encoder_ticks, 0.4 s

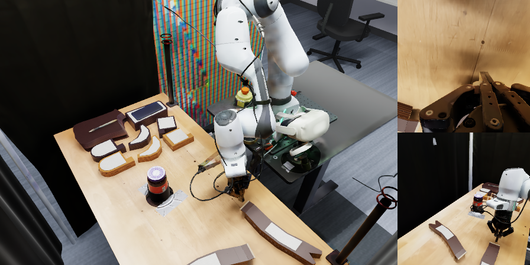R joints -20 33 46 -135 -18 161 -66, 430 309 42, -7 29 -96, -97 -23 0, 1. Camera 882 754 940, -38 -63 -68, -85 52 0
1824,2419,2574,516,1840,3880,1297,1

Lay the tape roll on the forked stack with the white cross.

1655,2276,2721,465,1984,3745,1351,16
